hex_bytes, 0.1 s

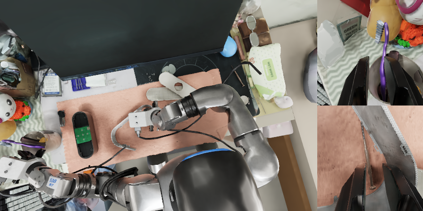R -51 704 27, -43 89 14, -10 -20 97, 18. L -438 575 -107, -83 45 32, 40 10 91, 17. Camera 743, 0 100 8, 100 0 0

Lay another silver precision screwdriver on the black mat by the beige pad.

80E7F38228557FE787CA0800800800800800800CA2
